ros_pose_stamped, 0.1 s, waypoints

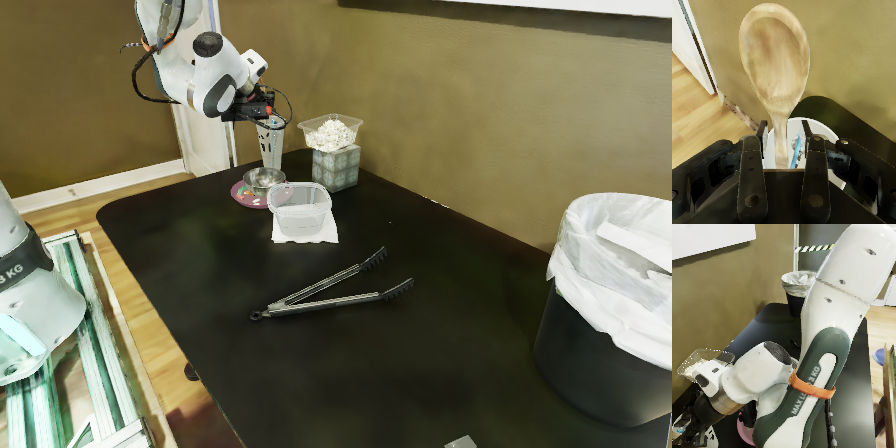R 655 489 202, 62 48 -61, 69 -71 13, 38. Camera 120 -488 500, 56 61 -56, 76 -65 6
pose: {position: {x: 0.6554, y: 0.4888, z: 0.2018}, orientation: {x: -0.822, y: -0.363, z: -0.426, w: 0.107}}
gripper: {position: 0.0379}

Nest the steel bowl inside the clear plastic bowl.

pose: {position: {x: 0.6567, y: 0.4899, z: 0.2017}, orientation: {x: -0.823, y: -0.362, z: -0.425, w: 0.105}}
gripper: {position: 0.0458}
